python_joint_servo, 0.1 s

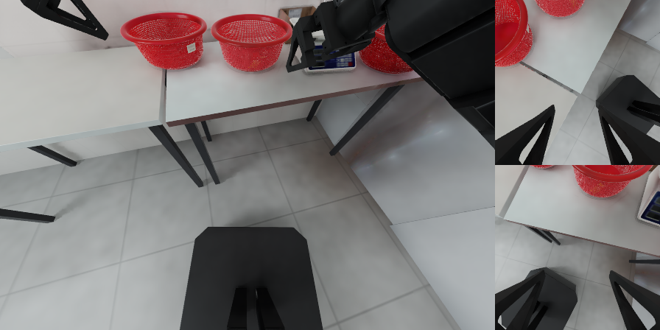R joints -76 36 61 -118 -64 -44 89, 570 -109 200, 51 28 -81, 49 -87 0, 99. L joints 81 -61 -54 87 94 -20 -88, 593 331 244, 36 -36 -86, -72 -70 0, 66. Torso joints 160. Base. Camera 221 25 348, 49 0 -87, 1 -100 1
right.servo_j([-1.324, 0.632, 1.060, -2.061, -1.116, -0.769, 1.545])
right.gripper.move(0.099)
left.servo_j([1.405, -1.072, -0.949, 1.523, 1.644, -0.355, -1.541])
left.gripper.move(0.066)
torso.move(0.160)
base.move(0.000, 0.000, 0.000)

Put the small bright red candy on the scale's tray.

left.gripper.move(0.065)
base.move(0.009, -0.004, 0.006)
